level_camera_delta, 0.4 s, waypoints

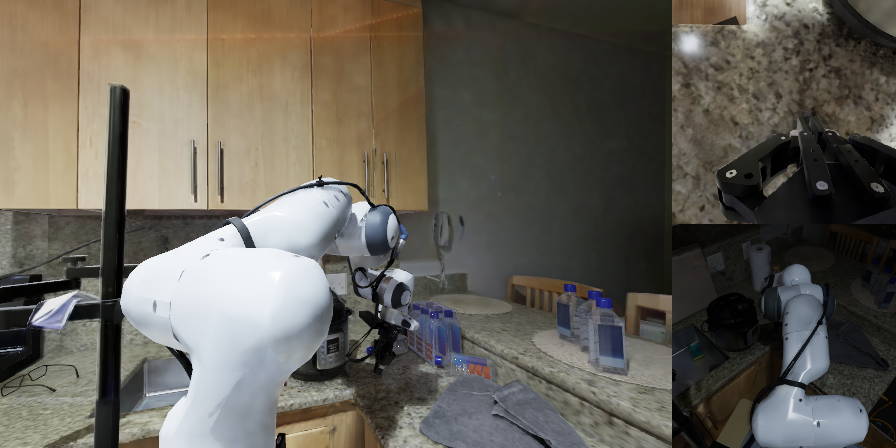R 132 464 932, -33 94 -8, -23 0 97, 6. Camera 480, 0 -4 100, 100 2 0

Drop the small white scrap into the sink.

R488424415504466490494
